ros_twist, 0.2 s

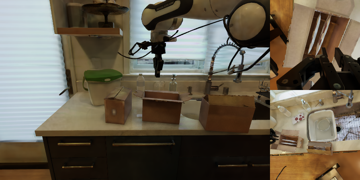R 647 -81 268, 0 -1 -100, 88 -48 0, 23. Camera 53 462 434, 79 -53 -30, -55 -83 0

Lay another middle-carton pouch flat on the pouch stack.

twist: {linear: {x: -0.009, y: 0.015, z: 0.003}, angular: {x: -0.02, y: -0.02, z: -0.30}}
gripper: {position: 0.023}
